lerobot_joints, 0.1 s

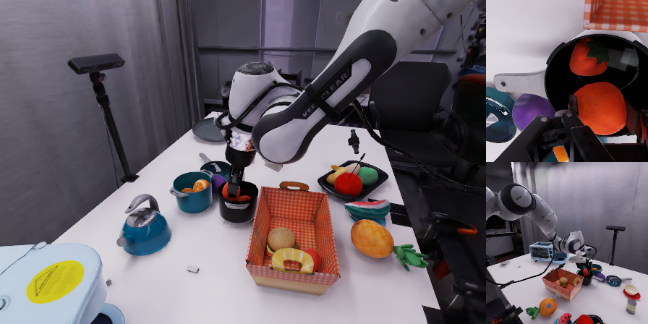R joints 12 46 -15 -96 4 153 -10, 726 -29 96, 21 -14 -97, -16 97 -18, 47. Camera 518 512 525, 27 -81 -51, -95 -32 0
{"j1.pos": 12.4, "j2.pos": 45.9, "j3.pos": -14.7, "j4.pos": -96.2, "j5.pos": 3.7, "j6.pos": 153.3, "j7.pos": -9.9, "grip.pos": 53}

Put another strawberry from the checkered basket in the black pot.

{"j1.pos": 11.5, "j2.pos": 48.4, "j3.pos": -14.1, "j4.pos": -93.9, "j5.pos": 4.1, "j6.pos": 154.0, "j7.pos": -10.2, "grip.pos": 69}
